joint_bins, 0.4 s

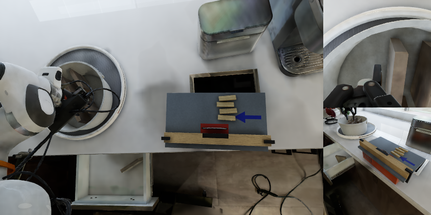R joints 9 15 19 -100 -8 112 -17, 559 258 173, -3 -6 -100, -73 69 -2, 57. Camera 456 -173 881, 17 17 -97, 9 -98 -16

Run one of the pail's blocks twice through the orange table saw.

128 131 128 132 129 129 132 163
